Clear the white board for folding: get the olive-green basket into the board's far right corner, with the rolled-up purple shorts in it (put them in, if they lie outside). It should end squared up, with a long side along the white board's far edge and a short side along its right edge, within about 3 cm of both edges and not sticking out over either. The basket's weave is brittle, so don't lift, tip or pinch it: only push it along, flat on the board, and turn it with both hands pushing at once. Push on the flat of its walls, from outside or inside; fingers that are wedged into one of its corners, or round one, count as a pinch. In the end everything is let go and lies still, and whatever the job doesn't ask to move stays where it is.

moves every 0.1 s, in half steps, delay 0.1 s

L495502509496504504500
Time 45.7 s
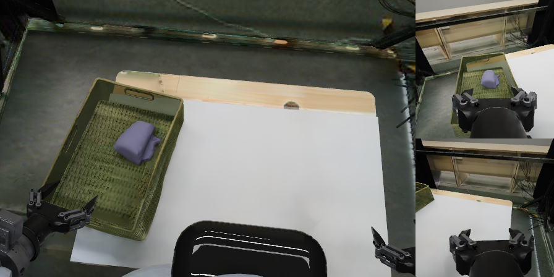C563 R599723316488558580599498516090e574682169 L433723333531559575592501461090e413676188

L491506515493510509500
L483508530488516517500
L478512538482520524500e372468589
L476508545484526524500e362446606
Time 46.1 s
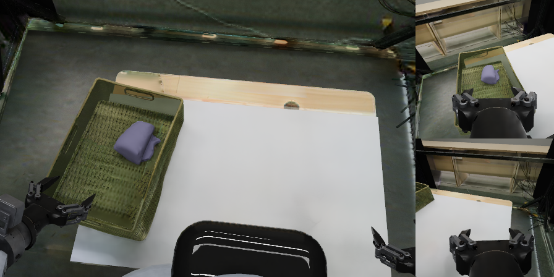C563 R599723316488558580599498516090e574682169 L431725338532569566587506451090e400673198

L474514541482528524500
L470518539482526522500
L470514545484526520500
L468514545484526520500e422408622
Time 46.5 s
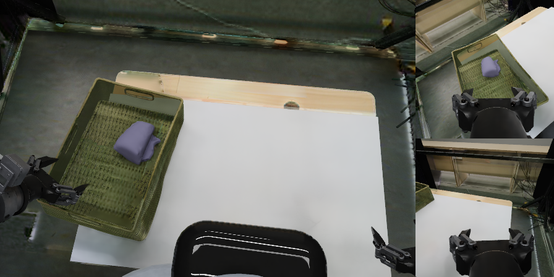C563 R599723316488558580599498516090e574682169 L426728346532581550574512434090e378661221

L468516543482528520500e438406625
L468518541484530518500
L466518546485530516500
L464518546485530516500
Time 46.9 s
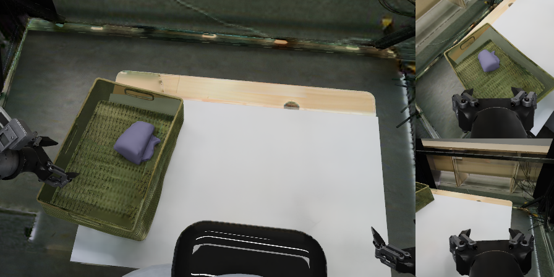C563 R599723316488558580599498516090e574682169 L421731354531589533556511418090e368646246

L464518546485532516500
L464520546485532514500
L463520548487532511500
L461520548487532509500
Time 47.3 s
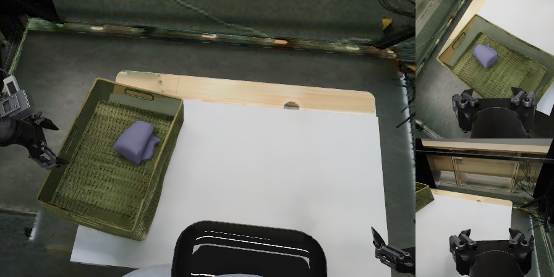C563 R599723316488558580599498516090e574682169 L416734364529594517532507406090e368634268

L460520546487534509500
L461520548491534507500
L461520550491534507500
L459520548492534505500
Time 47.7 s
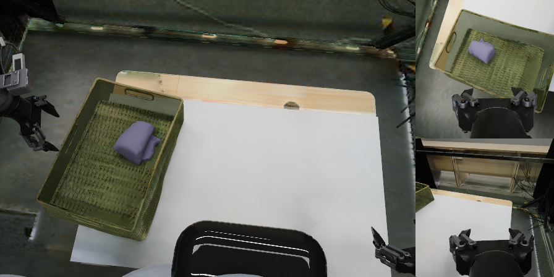C563 R599723316488558580599498516090e574682169 L410737373528596502505500400090e374627289

L463516550494530505500e544502582
L469514531496516504500
L479510528498514502500
L480510524500518500500
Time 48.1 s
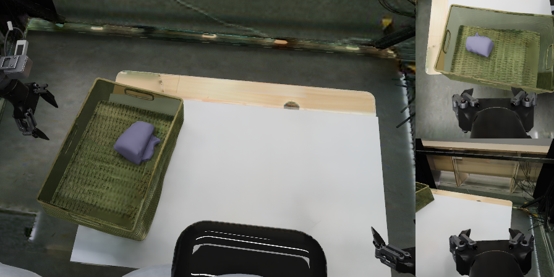C563 R599723316488558580599498516090e574682169 L405740380526596494487497401090e382627302

L483508528500516500500
L484506520500512500500
L488506517500510500500
L491504513500508500500
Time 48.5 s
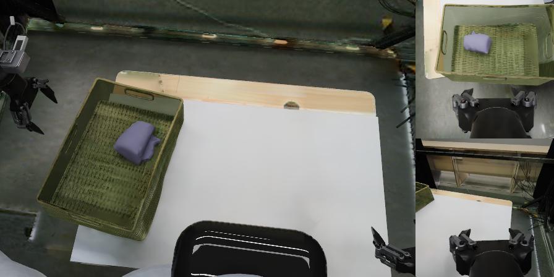C563 R599723316488558580599498516090e574682169 L402741384525596492477498403090e386628308

L493504511500506500500
L493504511500506500500
L493504511500506500500
L493502511500506500500
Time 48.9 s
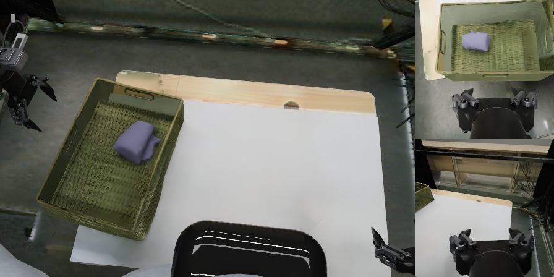C563 R599723316488558580599498516090e574682169 L401742387525596490472498404090e388629311

L495502507
L498502504
L500500500
hold
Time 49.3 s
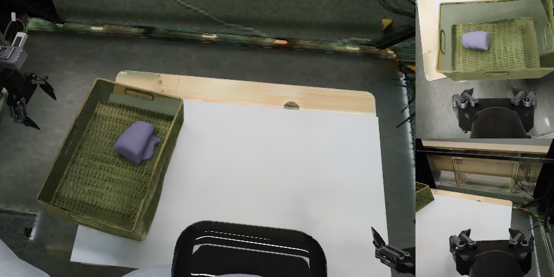C563 R599723316488558580599498516090e574682169 L400742388524596490470498404090e389630313

hold
R500500500500500500460 L504522500
R500500500500500500460 L506542497
R500500500500500500460e523478492 L508564495
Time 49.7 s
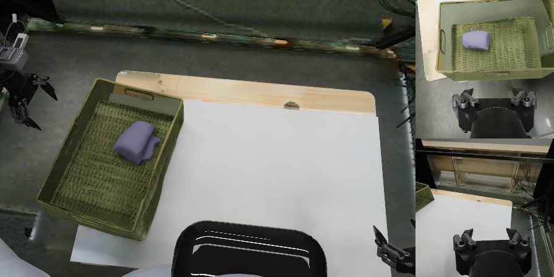C563 R599723316488558580599498516060e575681169 L401746388525596490470498405090e390632314

R500500500500500500460e529470491 L508572495
R498504498498498500460 L507574493
R498500500500500500465 L509572493
R500500500500500500481 L511572493
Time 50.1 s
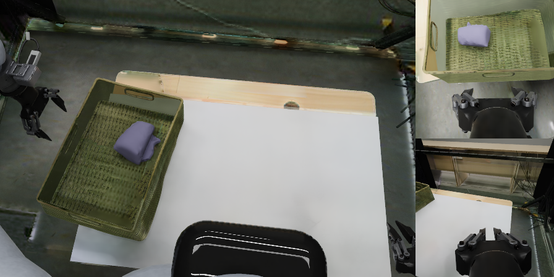C563 R599723316487559580599498517004e578678168 L403760387525596490470498405090e393638317

R500500500500500500496e527470491 L509554493
Re531466491 L519530490
L533514491
L553506485
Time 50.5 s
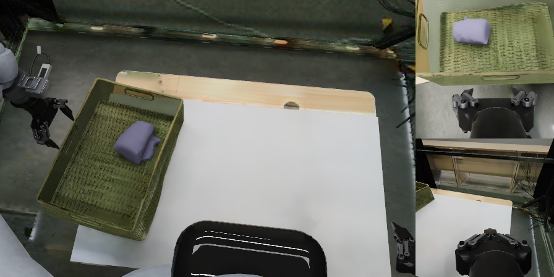C563 R599723316487559580599498517000e581675167 L408768385524596490471498404090e395642318

L560502482
Re526472495 L572498479
Re530468495 L580500474e502472504
L572498477e507474507
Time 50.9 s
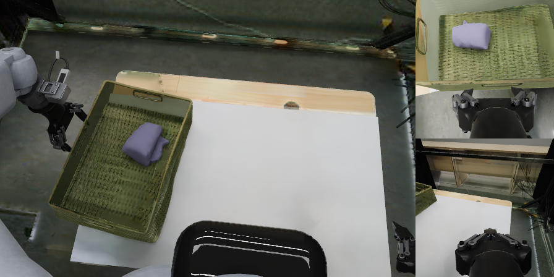C563 R599723316488559580599498517000e583673167 L419768382524597491472498404090e395638318

L562498478
L529486489
Re522474498 L504474498
R487502509496500500500e541480506 L484452506504508500500
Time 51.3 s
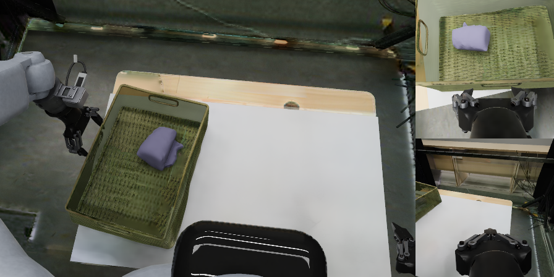C563 R599722316488558580599498516000e585672167 L426765380525596490470498405090e394634318

R470506517492498499500 L479436506506514501500
R462500524492498501500 L482432506506514501500
R453502533490496499500e570510539 L493438507508516499500
R442504540486496499500e590516559 L499440506510520501500
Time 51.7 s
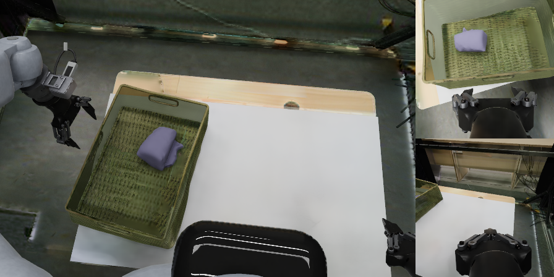C563 R593725320488565575599499517000e596671173 L422753381523597492461502408090e391628314

R430504541484494500500 L503440508510522501500
R449500531490496499500 L507456505508514499500
R448506523488494497500e622450594 L513476513508514501500
R443510528484496500500 L524486518508520503500
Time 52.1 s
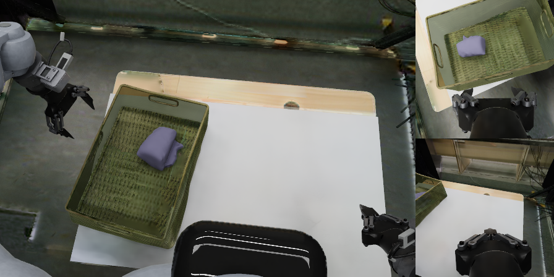C563 R582726327487572568598501518000e618669190 L423745383521598495450507414090e389624311

R433508533484492498500 L533484525510524501500
R454508523490494497500e574470617 L524486520508516501500
R456508523490496497500e556478619 L522492518506514501500
R446514524484498498500 L530496523508520503500
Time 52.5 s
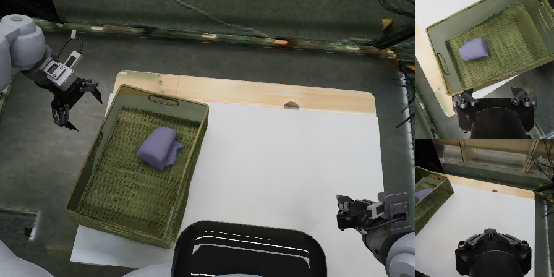C563 R570728332485578560598502521000e634666215 L428742387520598498439511422090e391623313

R439510532484496498500 L535498531510524503500
R454508525490496499500e513514605 L524500520508516501500
R458508522490496497500e506508604 L522500520506514501500
R450514521484498498500 L526500521508520503500
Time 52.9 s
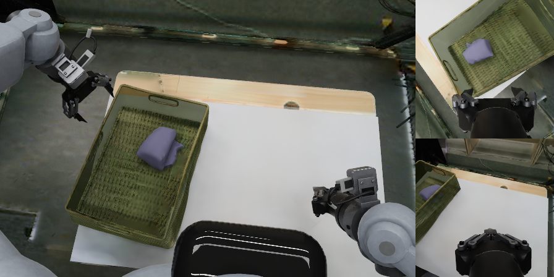C563 R559729337484584553597504524000e637670239 L433742392518598501428514432090e394622317

R439512528484498498500 L535500529510524503500
R460510520490498497500 L524500518506516503500
R460510518490498497500 L522502520506514503500
R451516515486500497500e467520590 L527500525508518503500
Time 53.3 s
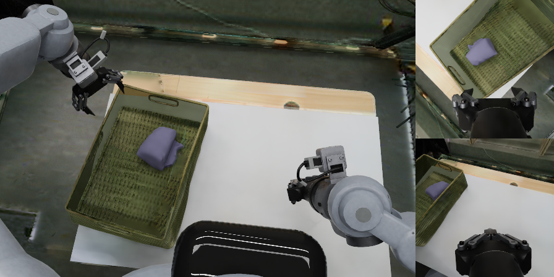C563 R548731342484588544596505526000e633676259 L439742397516599505419516443090e398622320

R438514522484498500500 L535500527508522503500
R463512516488500497500 L524500520506516503500
R461512514490500497500 L522502520506516503500
R449516511486498497500e466488580 L527502525509520505500
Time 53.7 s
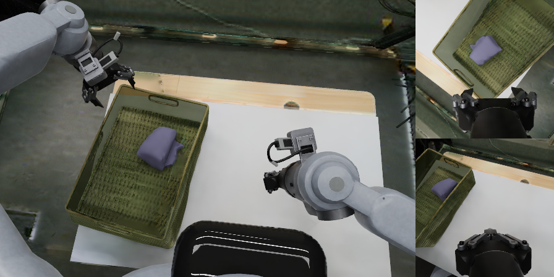C563 R536732346483591537596506527000e625679276 L444742401514599508412516455090e402622323

R437516512484498500500e461478592 L533500529509522505500
R465512514490500497500 L524500520504516502500
R463516508490500497500 L520500520506514503500
R450518507488500497500e458482565 L525500526509518505500
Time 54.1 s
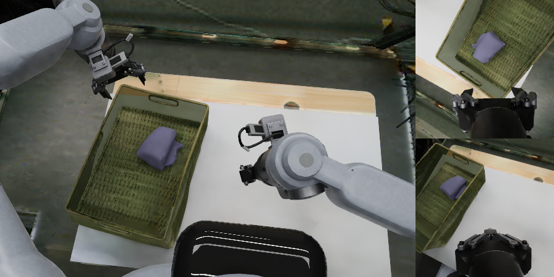C563 R524734348482594529595509529000e617678291 L449742406512599511407515468090e407622327

R437516508486500499500e451472575 L537500526509522505500
R465512508490500497500 L524500520504516504500
R462514504492500497500 L522502520504516504500
R448518503490500497500e453478553 L525502528509520505500
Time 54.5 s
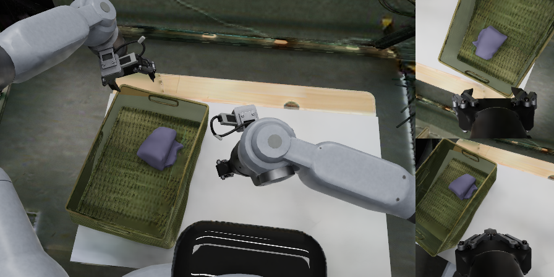C563 R512736350482596523595511531000e608674302 L455742411511598514403514482090e412623330

R434518501486498499500e444468562 L533500527509522505500
R464512506492500497500 L524500518504514504500
R464514502492502497500 L522500520505514506500
R447516497490500497500e448474541 L527500525507520507500e542492518
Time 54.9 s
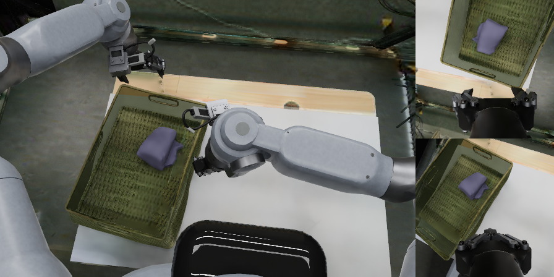C563 R500738350481597516594513532000e598670312 L460742416509598517401510495090e418623332

R436516498490500497500e439464548 L535500529509522507500e550488519
R464512504494500497500 L516500522507516505500
R464516498494500499500 L514498523505514506500
R457516494494500499500e454472527 L519500524505516508500
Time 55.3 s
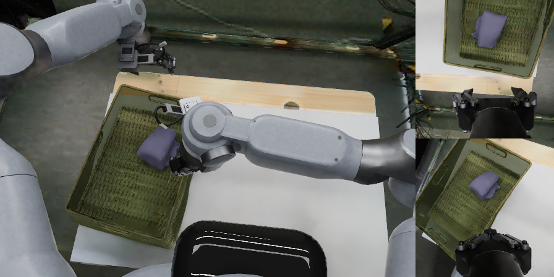C563 R488739351481598512593514533000e587666319 L465742420508598520401506509090e425622335

R453514491494500499500e453462531 L526500521507516505500
R472510501 L518500516504514504500e539486510
R478512498496502496500 L513500513502510504500e541482508
R481510494494502499500 L508498515505508506500
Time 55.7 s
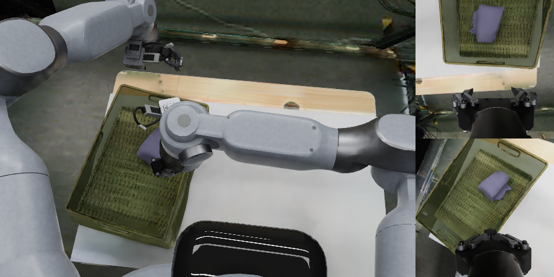C563 R478741349481598509593515535000e580662323 L471742423507597522402503520090e431622337

R488510497e481484510 L505498514504506504500
R492510497e485480510 L503498510502506502500
R496508500 L505500508e524490504
R496508496 L503502506502504502500e526488503
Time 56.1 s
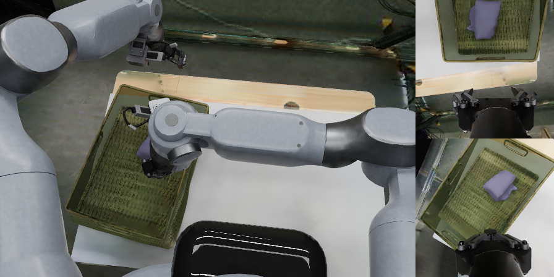C563 R475741349481598508593515535000e575660324 L472742425508597523403502523090e435621338

R496506496496502498500 L501498508502504504500
R496506496 L503496508502504502500
R498508498 L505498506
R500506498 L500500504500502502500
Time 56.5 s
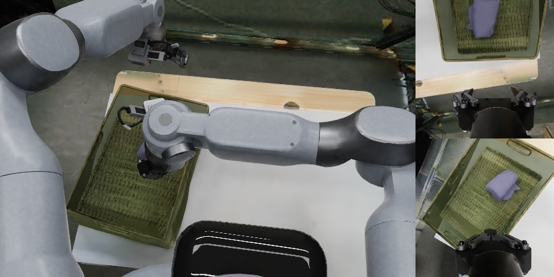C563 R472742349481598508592515535000e573660325 L473742426507597524403500526090e438620338

R506506497 Le516494502
R508506497 Le512494501
R508506497 L496498502
R508506497 L498496504
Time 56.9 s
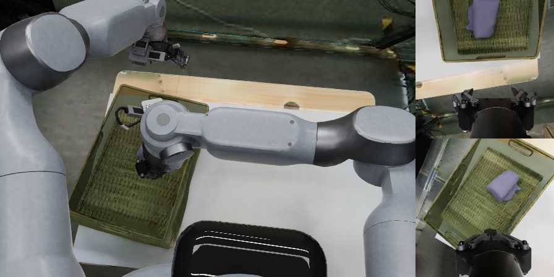C563 R472742349481598508592515535000e573660325 L473742426506597524403500526090e440619339

R508506497
R508504499
R506504501
R504502502
